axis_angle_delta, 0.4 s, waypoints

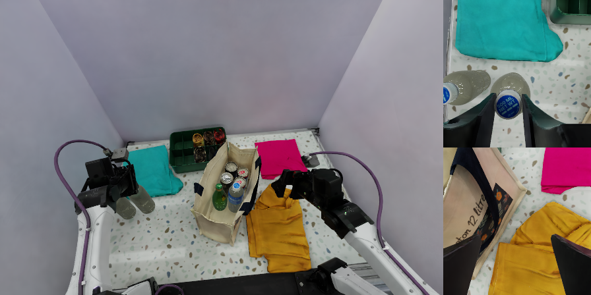R 300 -197 231, 83 28 -48, 14 -94 -32, 85. L 342 368 237, 70 5 -71, 9 -100 1, 30. Camera -42 51 901, 62 -4 -78, -9 -100 -2

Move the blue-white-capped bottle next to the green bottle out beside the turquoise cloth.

right position: 0.0 0.0 0.0; rotation: -0.60 -0.79 -0.15 0.1
left position: 2.1 0.8 0.0; rotation: 0.19 -0.91 -0.37 10.4; gripper: 0.0
